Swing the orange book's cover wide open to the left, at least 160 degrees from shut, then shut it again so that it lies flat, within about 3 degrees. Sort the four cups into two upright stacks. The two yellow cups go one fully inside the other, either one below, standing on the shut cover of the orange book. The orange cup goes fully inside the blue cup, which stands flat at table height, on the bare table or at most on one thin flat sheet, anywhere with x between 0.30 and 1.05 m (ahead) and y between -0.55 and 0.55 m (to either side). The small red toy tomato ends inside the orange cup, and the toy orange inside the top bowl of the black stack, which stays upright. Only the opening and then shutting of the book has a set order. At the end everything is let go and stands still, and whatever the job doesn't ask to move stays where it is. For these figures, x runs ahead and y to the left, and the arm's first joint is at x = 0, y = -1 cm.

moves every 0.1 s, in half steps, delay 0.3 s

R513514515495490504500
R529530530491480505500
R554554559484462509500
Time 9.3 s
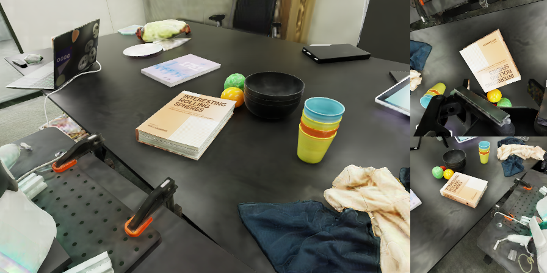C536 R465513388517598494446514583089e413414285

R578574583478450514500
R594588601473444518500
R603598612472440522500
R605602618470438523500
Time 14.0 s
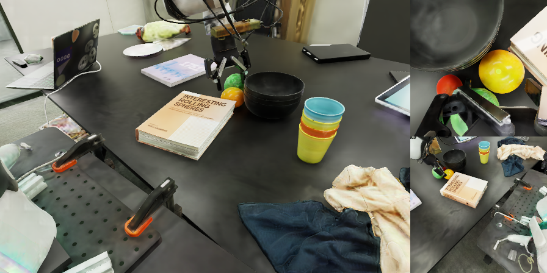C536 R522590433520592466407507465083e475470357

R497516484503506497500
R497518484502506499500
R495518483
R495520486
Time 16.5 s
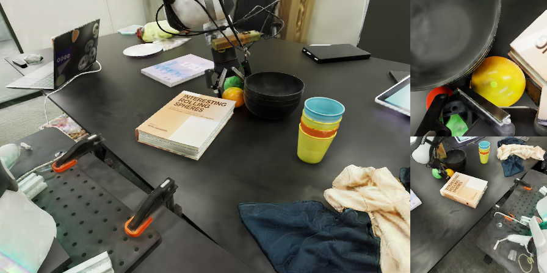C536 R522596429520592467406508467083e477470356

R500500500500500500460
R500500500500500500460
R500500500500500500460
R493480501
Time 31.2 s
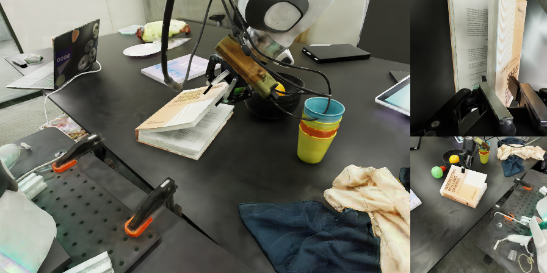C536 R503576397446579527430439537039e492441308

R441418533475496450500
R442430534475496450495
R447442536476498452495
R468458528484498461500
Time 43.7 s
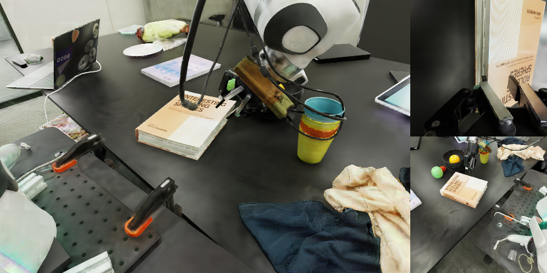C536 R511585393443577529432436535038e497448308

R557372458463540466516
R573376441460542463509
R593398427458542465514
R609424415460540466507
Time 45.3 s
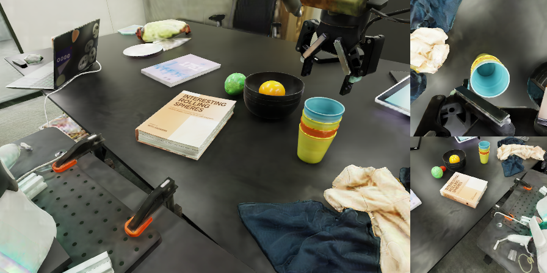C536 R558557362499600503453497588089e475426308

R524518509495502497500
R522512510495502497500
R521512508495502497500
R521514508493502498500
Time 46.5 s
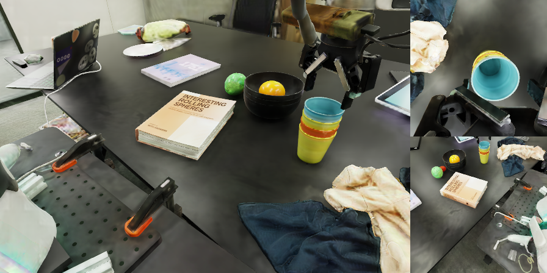C536 R562565363500600500455500589089e481431311

R494496500
R496496498
R496496498
R496496498
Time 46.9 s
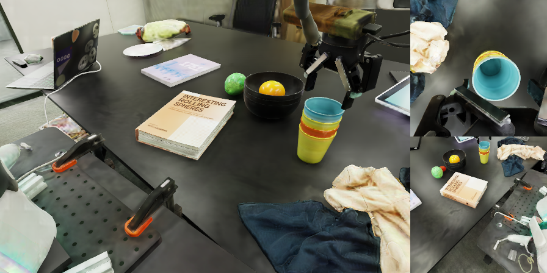C536 R562565363500600499455501589089e481431311

R496496498
R496496498
R496496498
R494498500
R494500500
R494500500
R494500500
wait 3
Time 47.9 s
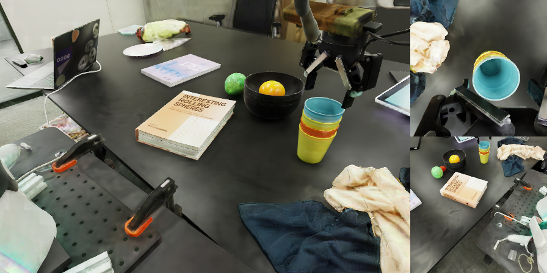C536 R561564363500600499455501589089e480431311

hold
hold
hold
R503516500
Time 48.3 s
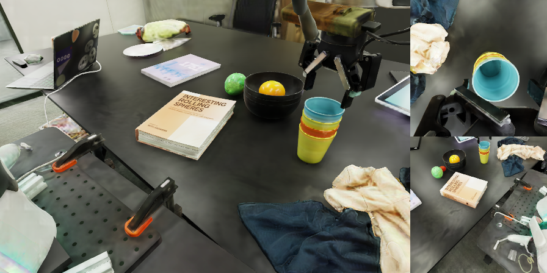C536 R561564363500600499454501589089e480431311

R506532500
R508544501
R513556502
R515548502
R517538501
R518526500
R520516501
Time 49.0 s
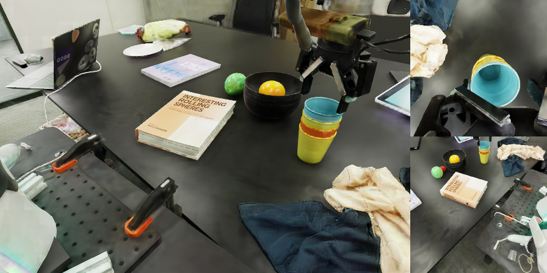C536 R560567363499600499454500589089e481431311

R520514501
R517512501
R514512504502500499460
R510508505502500499460
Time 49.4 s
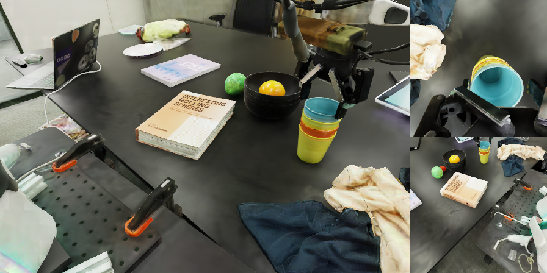C536 R560570362499600499454500589089e483433312

R507504505500500500460
R503502503500500500460
R500502503500500500460
R498502501500500500460
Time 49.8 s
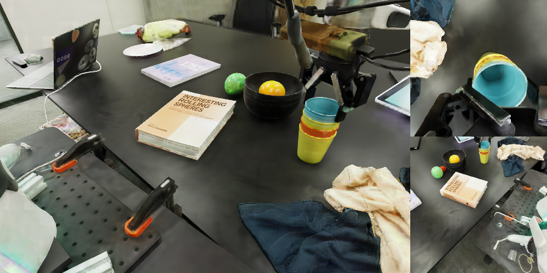C536 R562571362500600500454500589078e484434312

R492492497
R486484493
R481462490
R474440488
R471406485
R464378483
R460356485
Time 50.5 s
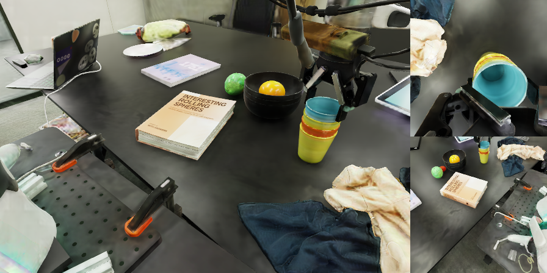C536 R562571363501600500454500589078e483433312

R460346487
R416386480502496506490
R374428472502494506490
R339494465502492506490
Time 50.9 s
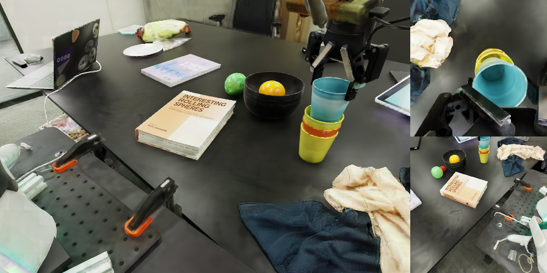C536 R563557363502600499455502589078e477428310

R323538458502490506490
R347584461503490503490
R373612465503490500490
R414630472503492500490
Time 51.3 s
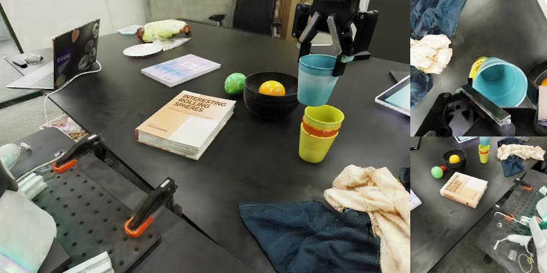C536 R551548362501600499454501589078e467421308

R448638479503494500490
R473626487
R488614492500496500490
R495584494
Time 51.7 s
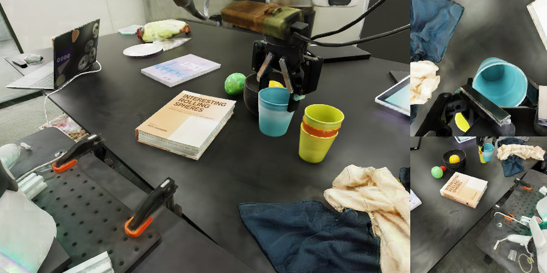C536 R534565358500600500450500587078e465421308

R499556498
R504526502
R505506503
R506494500
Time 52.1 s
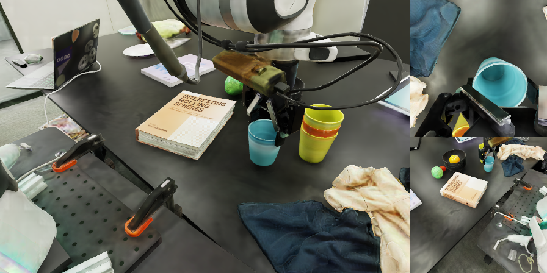C536 R531583357499600500449500586078e475427312

R502494499
R500494497
R499494496
R499494496
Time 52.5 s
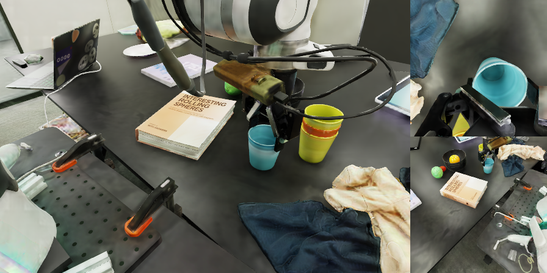C536 R532585357500600500448500586078e478429313

R500494497
R499494498
R499494498
R497494497
R497494497
R497494497
R497494497
R497496497
R495498497
R495500497
R495500497
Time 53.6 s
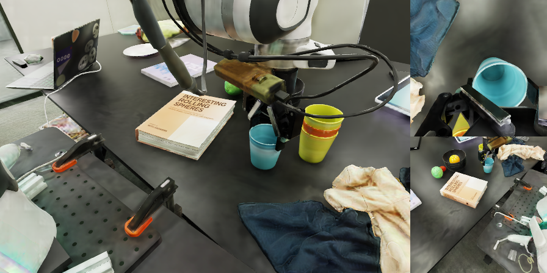C536 R532585358500600500448500586078e478429313

hold
hold
hold
hold
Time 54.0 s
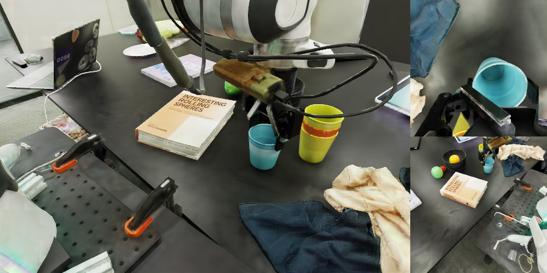C536 R532585357500600500448500586078e477429313

hold
R500508500
R500514500
R500514500
R501512502
R503512503503500500514
R504512505503500500511
R503512503503500500511
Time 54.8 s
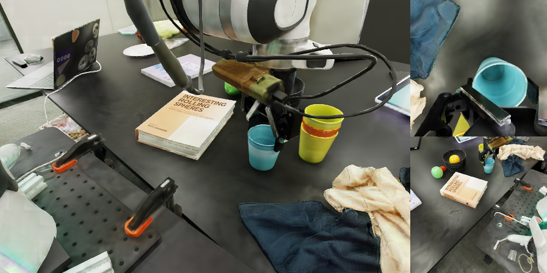C536 R531585357500600499448501586078e477429313

R503512503501500502505
R503486503
R503460503
R533426508501502502500
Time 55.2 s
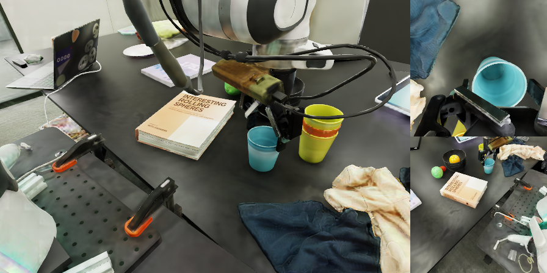C536 R531585357500600500448500586089e477429313

R562396513501506502500
R595388518
R618392522500504503500
R624412527501504504500
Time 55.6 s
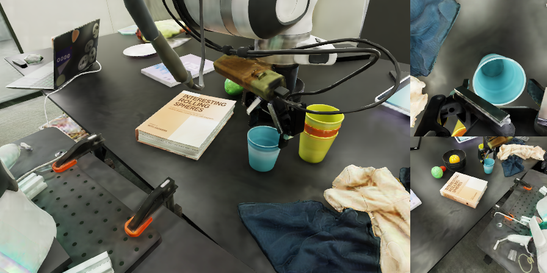C536 R533581357501600500450500587089e476428312

R623434531501504507500
R594480529502502509500
R569522527504502510500
R538548522504500510500
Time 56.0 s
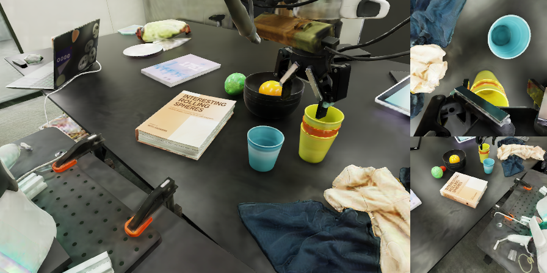C536 R551565359504600499454503589089e474426310

R520556517504498510500
R512540514502498509500
R511520512502496506500
R512506511
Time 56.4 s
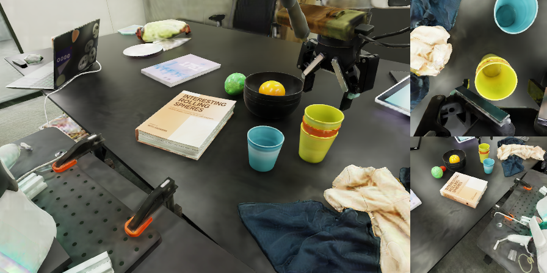C536 R560565361502600499456502590089e479429311

R511498509
R508498509
R507500508
R504502507
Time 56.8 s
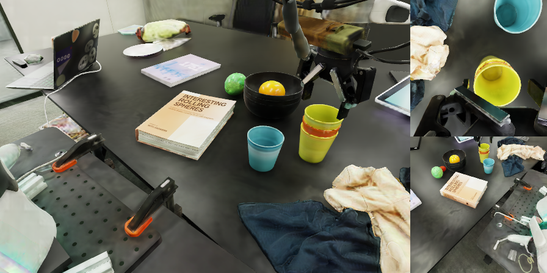C536 R560569361501600499456501590089e482432311

R502502506
hold
hold
hold
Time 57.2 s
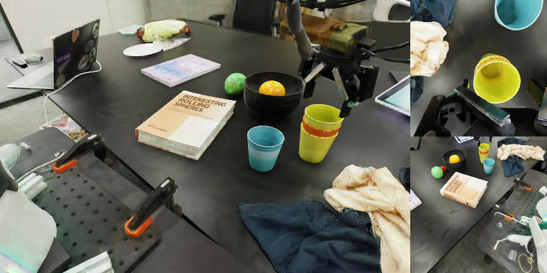C536 R562569362501600500455500589089e482432312

hold
hold
hold
hold
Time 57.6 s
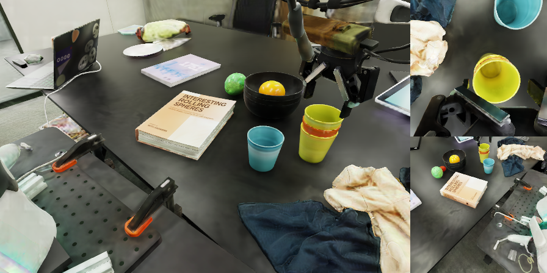C536 R562569362499600500454500589089e483433312

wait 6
R504514502
R510528502
R511540504
R514550504
R515542505
R517530504
R518518503
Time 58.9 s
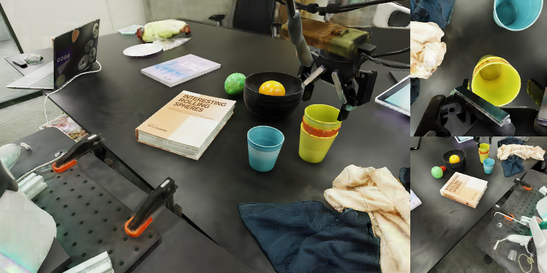C536 R561572363498600500454499589089e484434312

R518508500500500494500
R518506500499500493500
R514506498
R509506498499500496460
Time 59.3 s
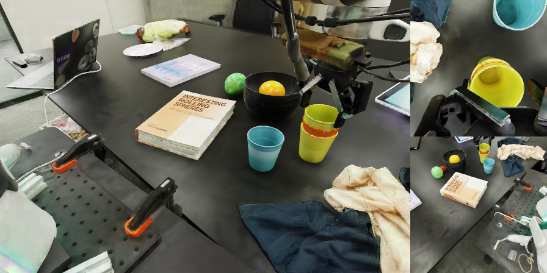C536 R561575363497600500455498589089e486437313

R504506499497500497460
R500504500499500498460
R500502500499502498460
R500502500500502500460
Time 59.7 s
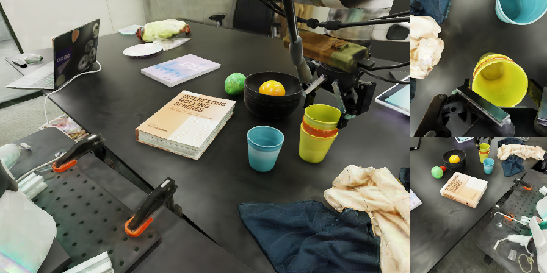C536 R563576363499600501454499589082e487437313

R500502500500502500460
R493492495
R486484493
R480462489
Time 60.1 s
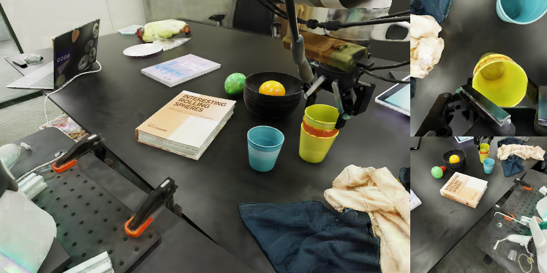C536 R563576363500600500454500589078e487437313

R474440485
R470406484
R463378482
R461358483
R460348487
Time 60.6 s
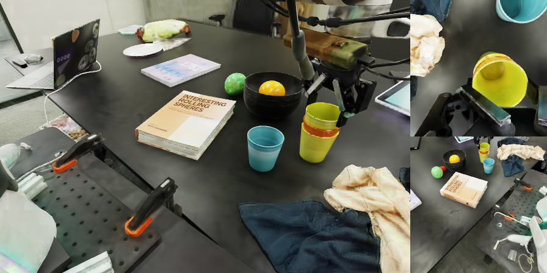C536 R564574363501600500455500589078e485436313

R427368505502486506490
R395394520502472506490
R358442539501466507490
R335478548501468507490
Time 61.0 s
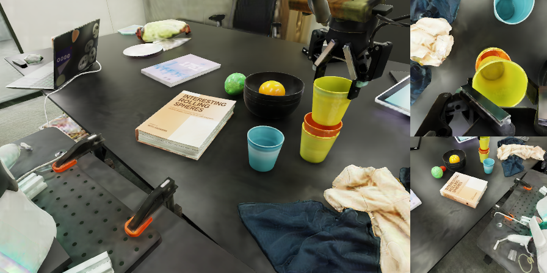C536 R564556363503600499455502589078e477428311

R326506551501470507490
R329518554502472506490
R335524551503474503490
R341524552503474503490
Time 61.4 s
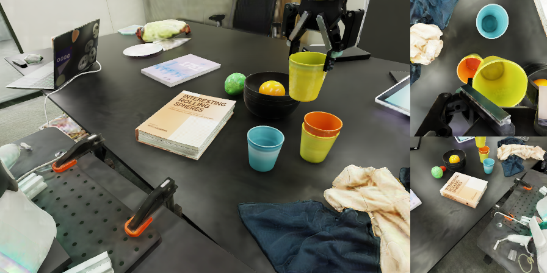C536 R549548371502600499444502583078e467422310

R342524550501478502490
R345522550501480502490
R349526549502480499490
R355530547502480499490
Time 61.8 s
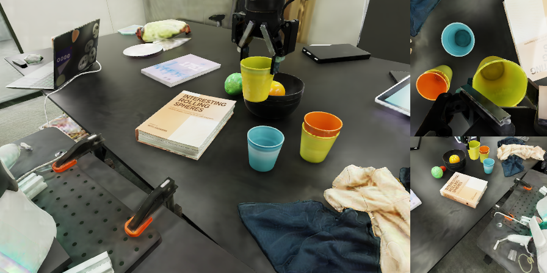C536 R526554382500600499432500574078e461420313

R371538541500478497490
R386548536499476498490
R421560522499476498490
R448570511500478500490
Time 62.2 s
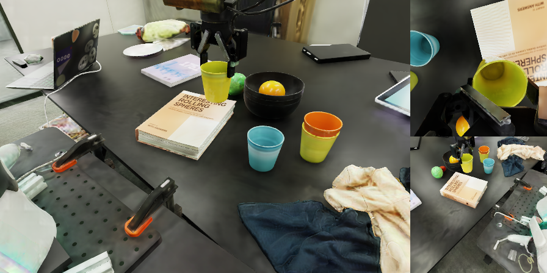C536 R505560393499600500425499566078e458420316

R476562500501484502490
R492550494501488502490
R501528492500494500490
R502510493
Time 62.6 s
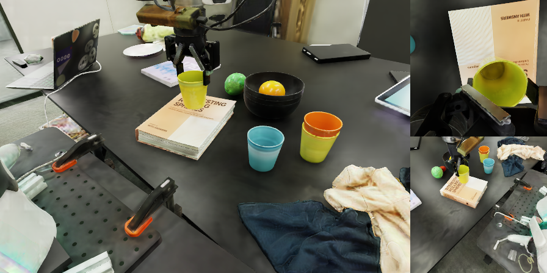C536 R492568398501600500417500556078e459422321

hold
R499494498
R500494497
R500494497
